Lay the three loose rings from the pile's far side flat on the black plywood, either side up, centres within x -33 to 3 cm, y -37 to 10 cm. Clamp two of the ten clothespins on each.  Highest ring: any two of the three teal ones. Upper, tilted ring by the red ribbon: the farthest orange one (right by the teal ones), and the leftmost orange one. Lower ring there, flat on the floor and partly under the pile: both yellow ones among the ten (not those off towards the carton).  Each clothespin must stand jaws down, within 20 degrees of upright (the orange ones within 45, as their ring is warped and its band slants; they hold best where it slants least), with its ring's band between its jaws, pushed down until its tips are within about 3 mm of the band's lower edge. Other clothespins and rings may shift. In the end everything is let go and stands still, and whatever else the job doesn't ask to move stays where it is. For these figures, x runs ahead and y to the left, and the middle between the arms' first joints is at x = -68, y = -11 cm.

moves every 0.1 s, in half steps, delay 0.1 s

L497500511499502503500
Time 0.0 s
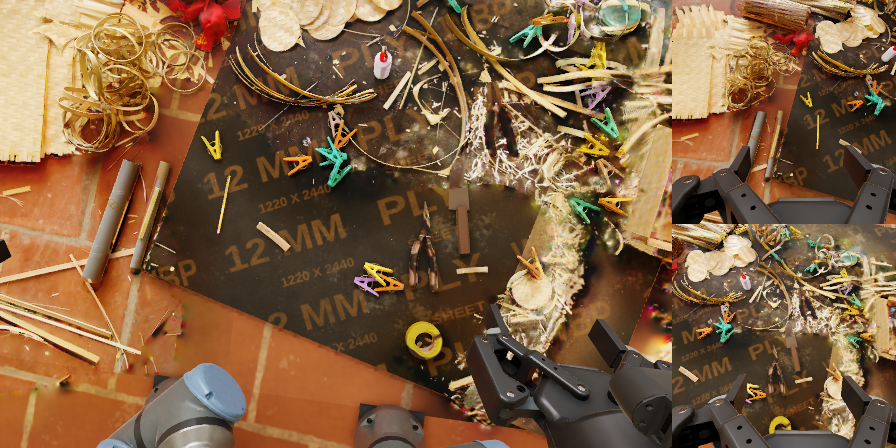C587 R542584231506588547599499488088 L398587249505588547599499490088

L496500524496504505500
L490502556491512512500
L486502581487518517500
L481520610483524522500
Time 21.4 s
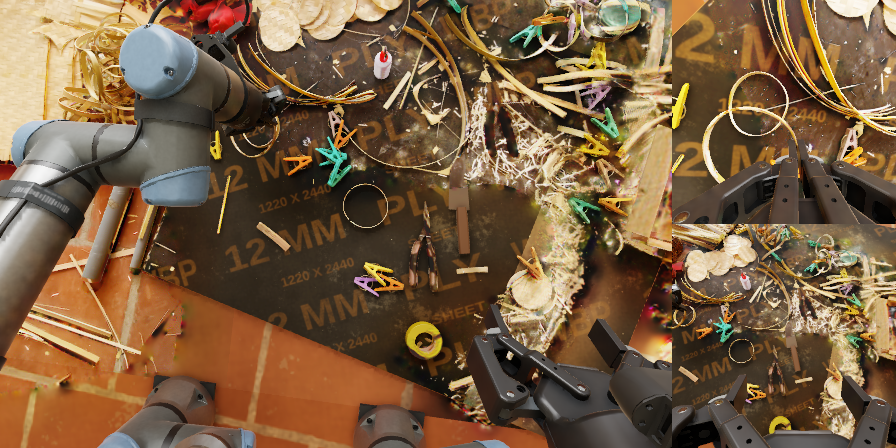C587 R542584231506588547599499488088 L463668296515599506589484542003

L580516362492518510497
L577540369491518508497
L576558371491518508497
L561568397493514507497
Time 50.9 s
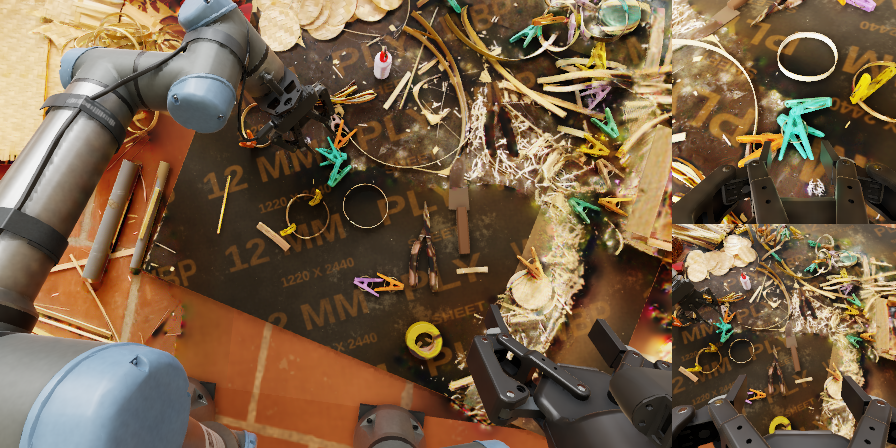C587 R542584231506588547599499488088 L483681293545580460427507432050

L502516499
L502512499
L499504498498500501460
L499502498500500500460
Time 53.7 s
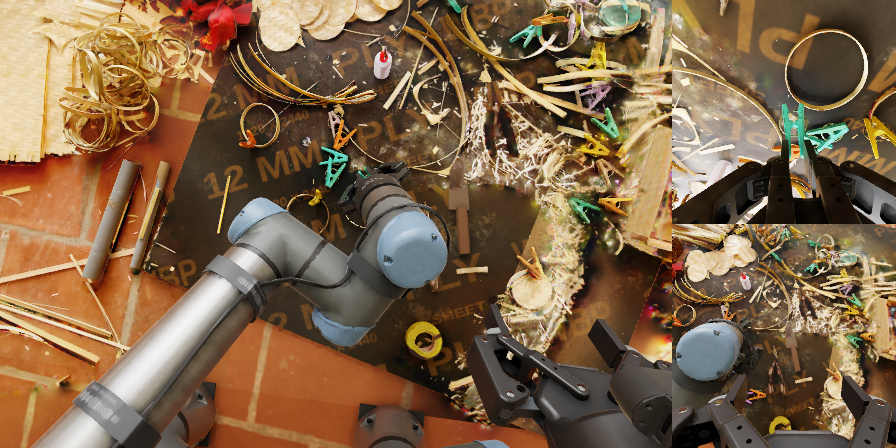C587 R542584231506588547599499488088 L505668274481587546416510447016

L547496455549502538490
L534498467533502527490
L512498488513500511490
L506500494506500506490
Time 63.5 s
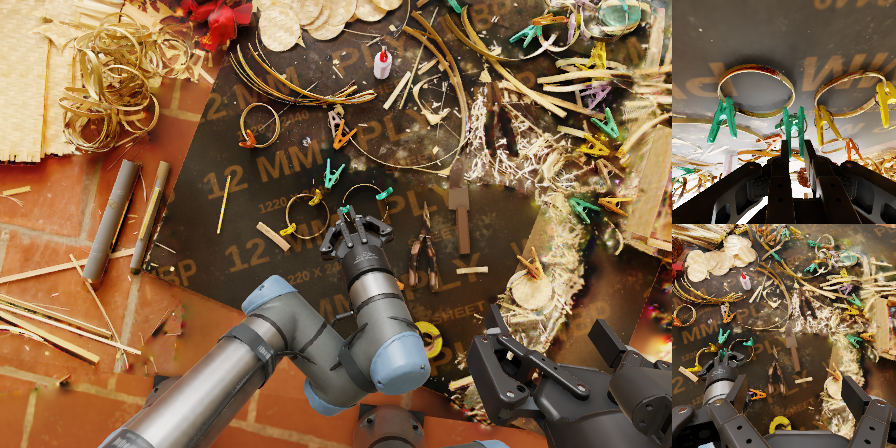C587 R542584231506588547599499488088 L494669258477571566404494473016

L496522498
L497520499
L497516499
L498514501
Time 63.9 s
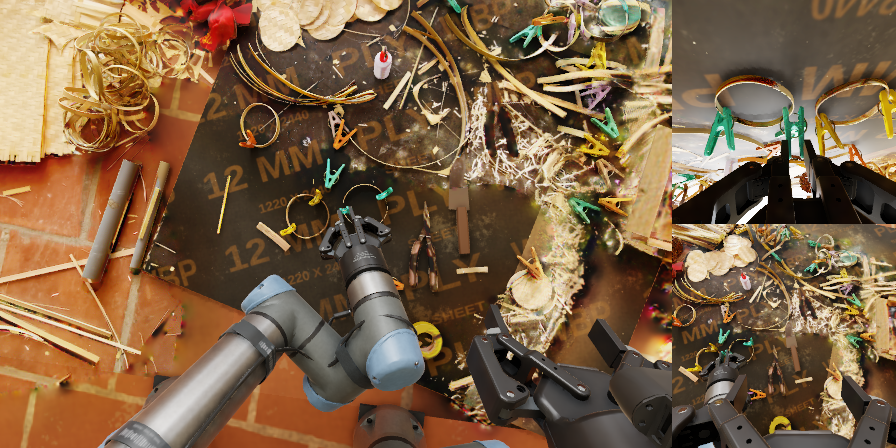C587 R542584231506588547599499488088 L494672258477571566404494473016

L500508500499500498514
L500506500499500498509
L497504499499500498509
L497506499
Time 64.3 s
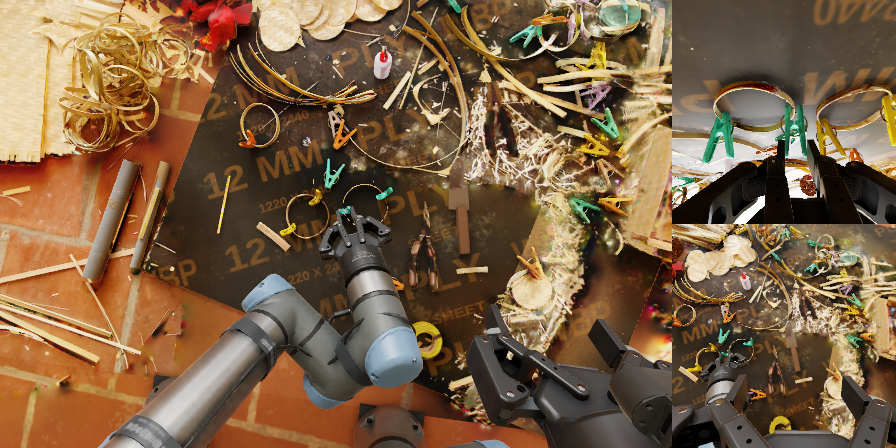C587 R542584231506588547599499488088 L494673258477572566404494473026

L497508499500500500506
L500510500500500500506
L500508500500500500506
L499506498
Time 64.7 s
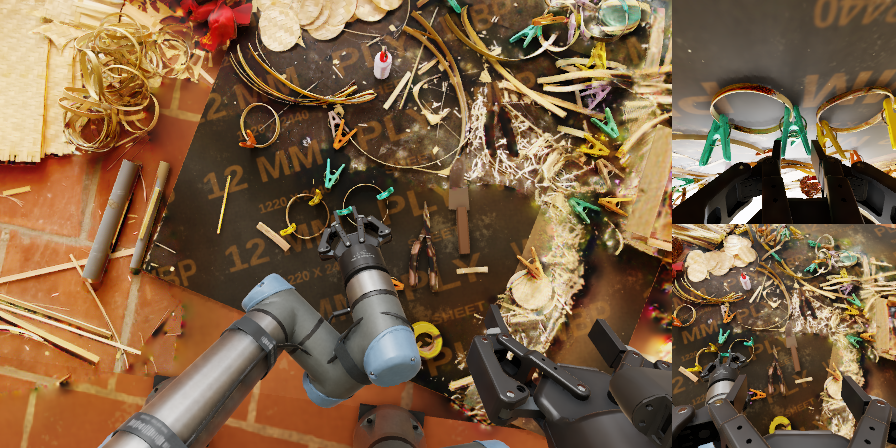C587 R542584231506588547599499488088 L494674258477572566404494473031

L499504498500500500518
L499504498498500501518
L500504500498500501518
L500502500500500500505
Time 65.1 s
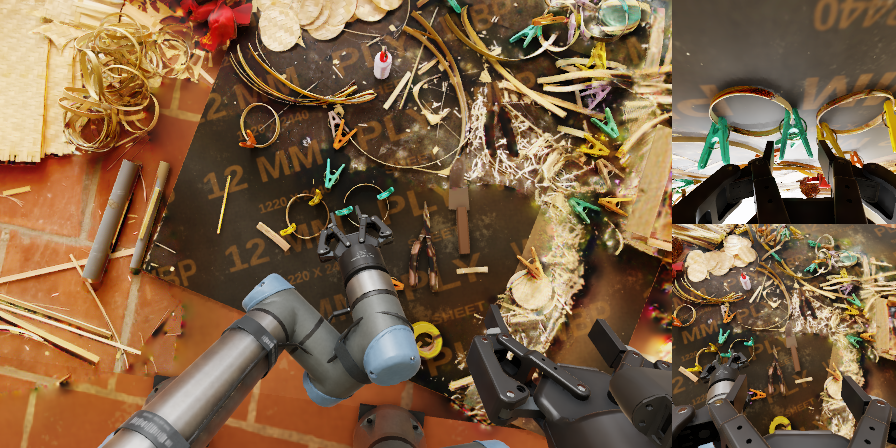C587 R542584231506588547599499488088 L494675258477572565404494473050

hold
hold
hold
hold
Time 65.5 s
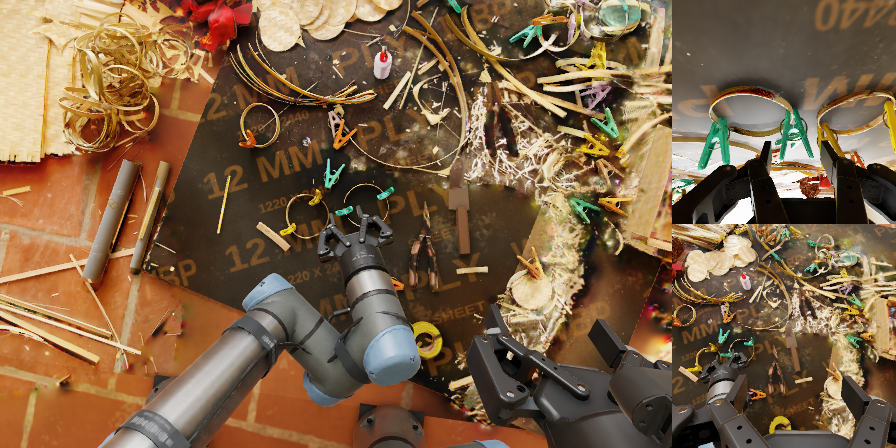C587 R542584231506588547599499488088 L494675258477572566404494473050

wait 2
L500488500498500501500
L502476499497502502500
L504460514484506508500
L506454529472510515500
L506464564449516524500
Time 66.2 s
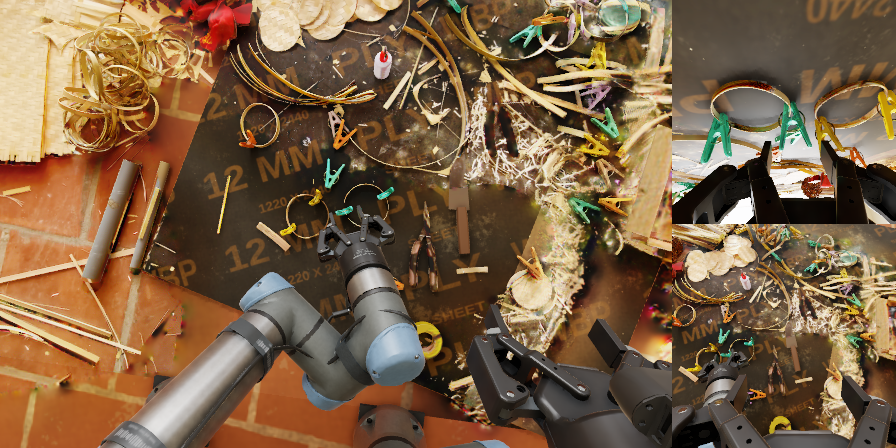C587 R542584231506588547599499488088 L494670260475576560404487477050

L507480585434522531500
L505496607419530533500
L504504610414532532500
L505520615410534525500
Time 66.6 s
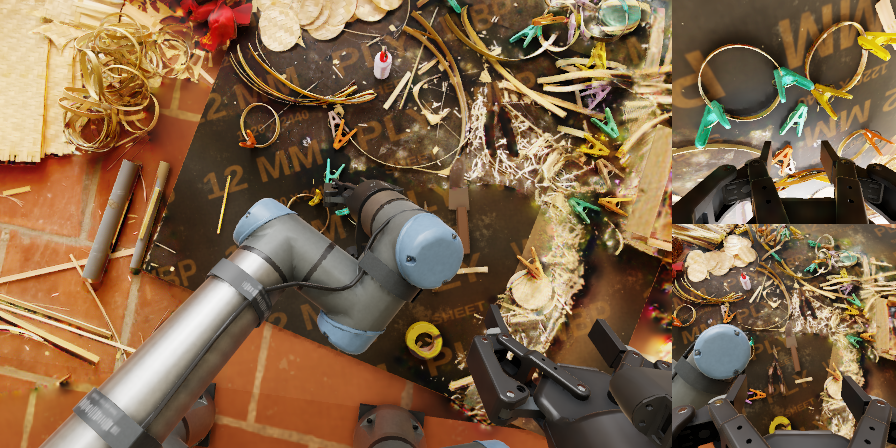C587 R542584231506588547599499488088 L495668277465590525407463505050

L506532613409534520500
L505546600418530512500
L503550589428526509500
L502542560451518504500
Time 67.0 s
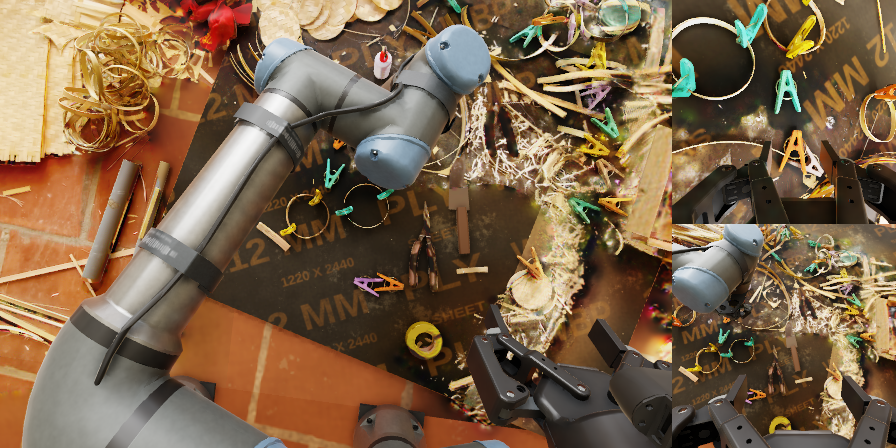C587 R542584231506588547599499488088 L496675296457589484416466542050

L502530541468512501500
L499514514487504501500
L500504507
hold
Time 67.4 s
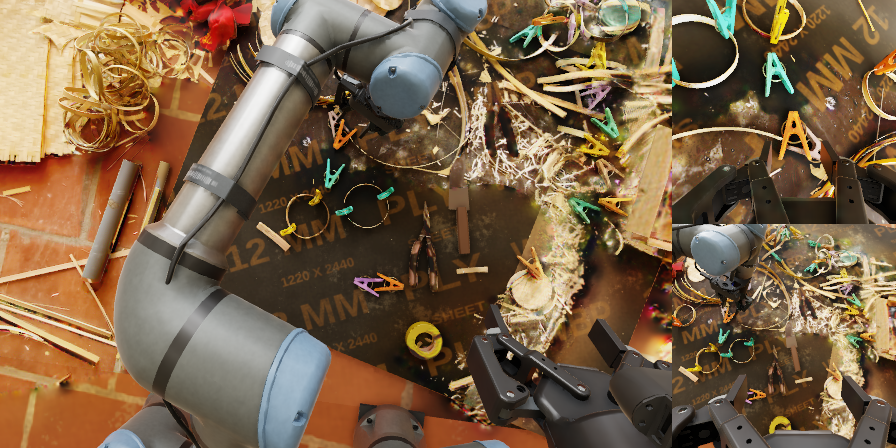C587 R542584231506588547599499488088 L496679301455585474419472551050

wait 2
L499506503
L499514503
L497524507
L494530506
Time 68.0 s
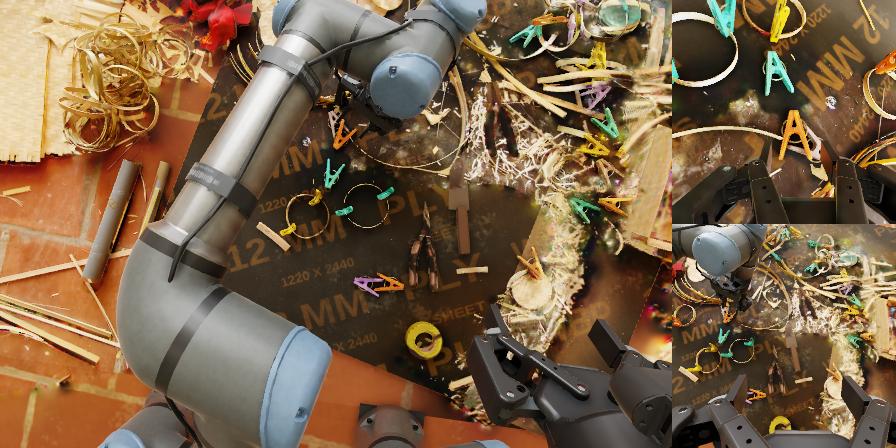C587 R542584231506588547599499488088 L496680301455585474419472551050

L493528507
L493522504
L495512503500500500492
L497508502500500500492
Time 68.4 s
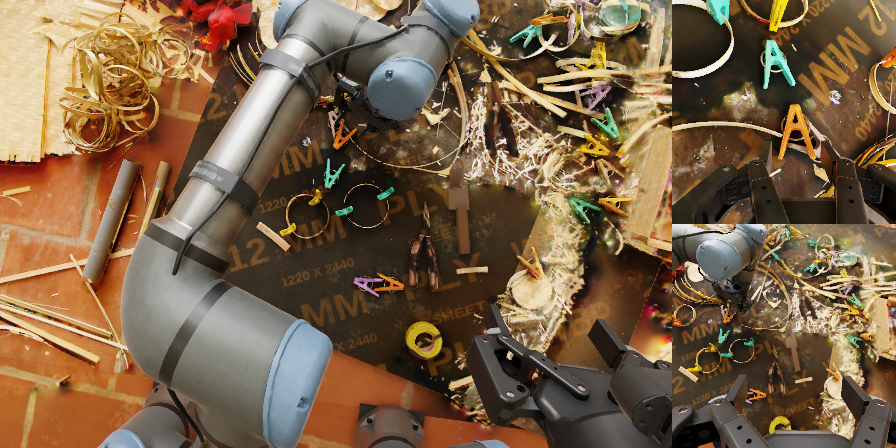C587 R542584231506588547599499488088 L495684302455585474419472551050

L498504501500500500481
L498502501500500500488
L498502501500500500489
hold
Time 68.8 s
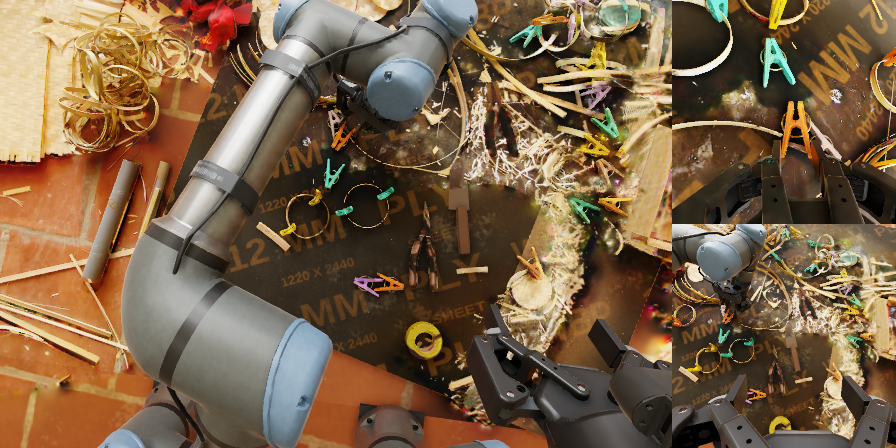C587 R542584231506588547599499488088 L495685302455585474418472551030

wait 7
L500496500
L500490500
L500490500500500500470
L500488500500500500470
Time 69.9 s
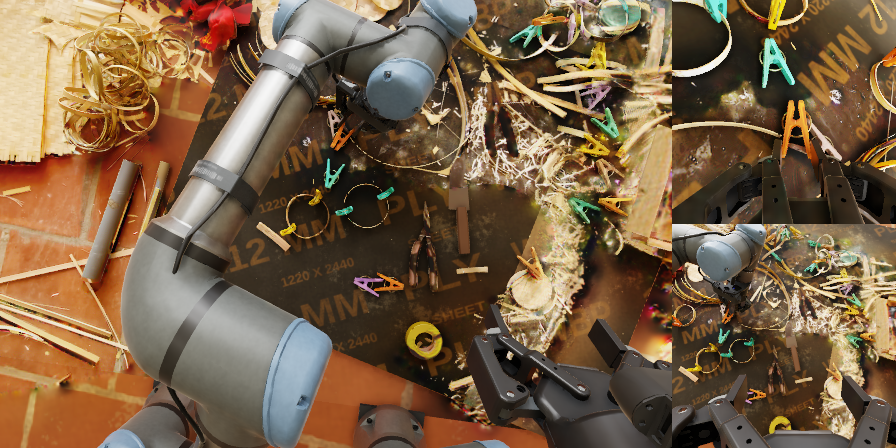C587 R542584231506588547599499488088 L495685302454585474419472551030

L501490502500500500471
L501492502500500500483
L501494502502500499483
L500498500502500499483
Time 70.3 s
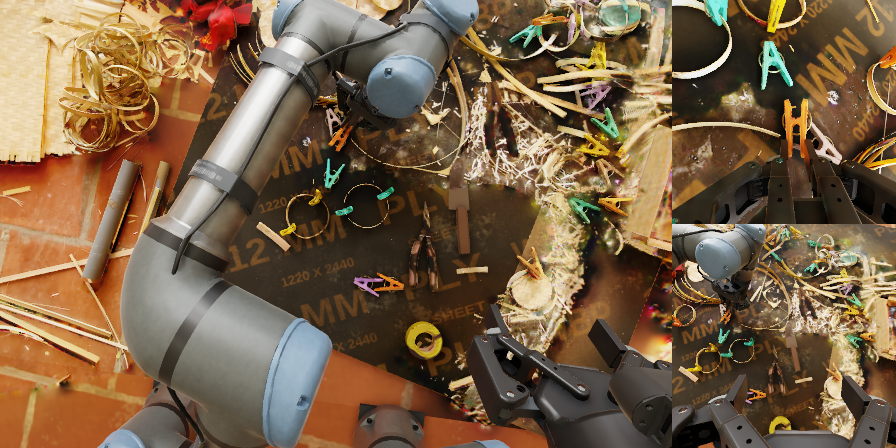C587 R542584231506588547599499488088 L495683303454585474419472551017

hold
L501494502
hold
hold
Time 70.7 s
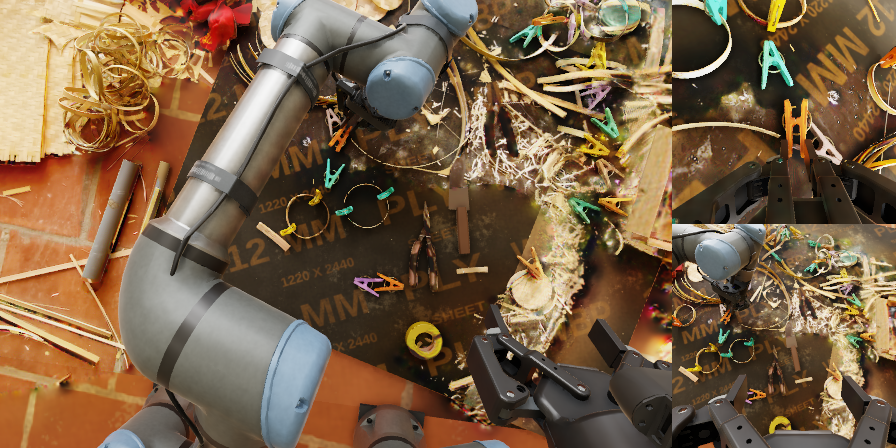C587 R542584231506588547599499488088 L495683303455585474418472551017

hold
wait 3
L498486501
L496470500501500497490
L476444507508502483490
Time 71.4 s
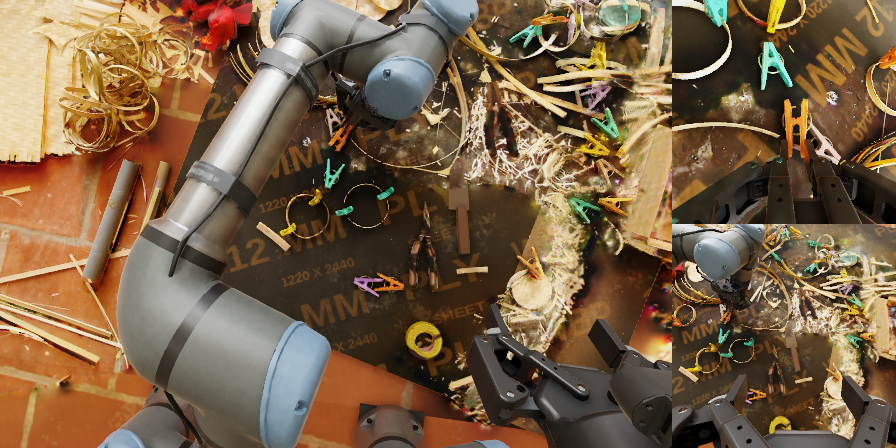C587 R542584231506588547599499488088 L495681303455586474418472551017

L460428511514504470490
L427436519527506448490
L410454525533508435490
L388480529540512424490
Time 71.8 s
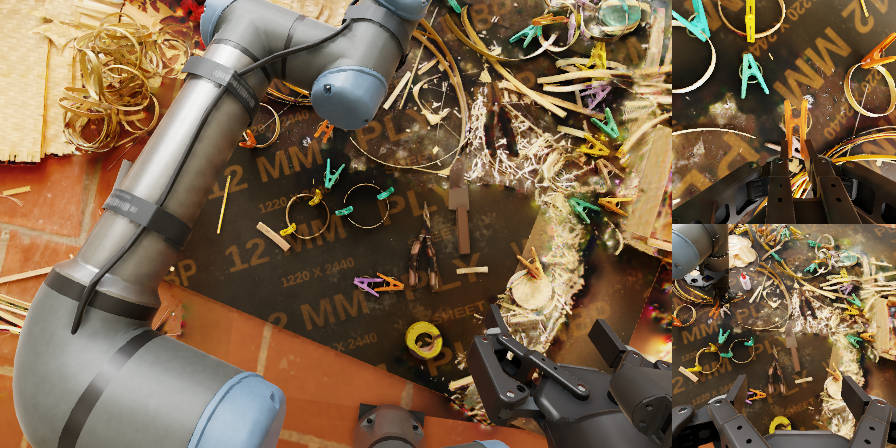C587 R542584231506588547599499488088 L486671305475596486415485550017

L388488531542514420490
L383498532547512420490
L383496532547512420490
L383496532548510421490
